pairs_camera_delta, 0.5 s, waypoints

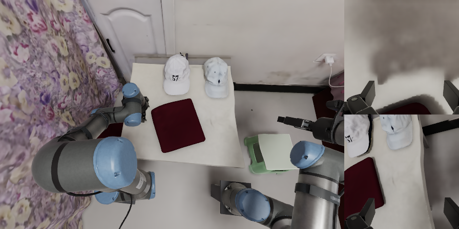R 448 26 654, -32 -16 93, 92 20 35, 88. L -161 -6 1050, 10 35 93, 14 -93 33, 88. Camera 1485, -4 -35 -94

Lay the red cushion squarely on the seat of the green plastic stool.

R: position x=+30 y=+65 z=+41 rotation rx=+0.0 ry=-19.9 rz=+5.4 | L: position x=+58 y=+14 z=-8 rotation rx=+0.0 ry=+0.5 rz=+1.4
